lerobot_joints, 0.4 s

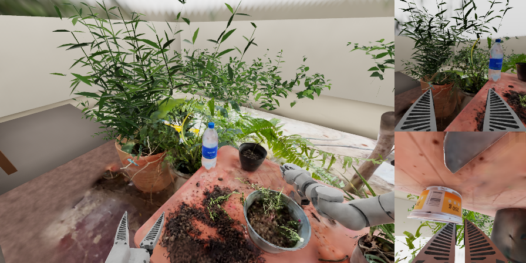R joints 29 -61 -146 -88 -85 -40 28, 659 -436 62, 90 -10 -43, 5 99 -12, 17. L joints 112 1 3 -121 3 -23 3, 358 209 136, 99 0 -14, 0 -100 0, 119. Base. Camera 50 24 685, 84 0 -54, 0 -100 0
{"right_j1.pos": 29.0, "right_j2.pos": -61.4, "right_j3.pos": -145.7, "right_j4.pos": -87.7, "right_j5.pos": -84.6, "right_j6.pos": -39.7, "right_j7.pos": 27.9, "right_grip.pos": 14, "left_j1.pos": 112.3, "left_j2.pos": 0.6, "left_j3.pos": 3.3, "left_j4.pos": -120.7, "left_j5.pos": 2.5, "left_j6.pos": -23.4, "left_j7.pos": 3.3, "left_grip.pos": 99, "forward.pos": 0.0, "left.pos": 0.0, "turn_left.pos": 0.0}

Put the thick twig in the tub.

{"right_j1.pos": 29.0, "right_j2.pos": -61.3, "right_j3.pos": -145.2, "right_j4.pos": -87.7, "right_j5.pos": -83.9, "right_j6.pos": -39.5, "right_j7.pos": 27.8, "right_grip.pos": 28, "left_j1.pos": 112.3, "left_j2.pos": 0.6, "left_j3.pos": 3.3, "left_j4.pos": -120.7, "left_j5.pos": 2.5, "left_j6.pos": -23.4, "left_j7.pos": 3.3, "left_grip.pos": 99, "forward.pos": 0.0, "left.pos": 0.0, "turn_left.pos": 0.0}
